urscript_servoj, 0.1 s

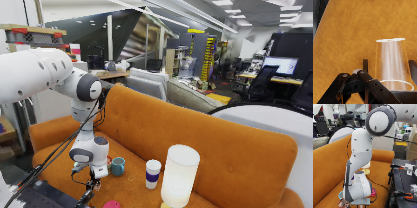R joints 5 80 11 -102 63 180 22, 430 101 25, -4 20 -98, 98 18 0, 63. Camera -75 -454 820, 87 34 -34, 39 -92 7
servoj([0.0792, 1.3928, 0.1949, -1.7751, 1.1063, 3.1494, 0.3923])
rq_move(71)

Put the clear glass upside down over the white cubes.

servoj([0.5041, 1.3764, -0.0381, -1.8063, 1.1566, 3.1669, 0.7384])
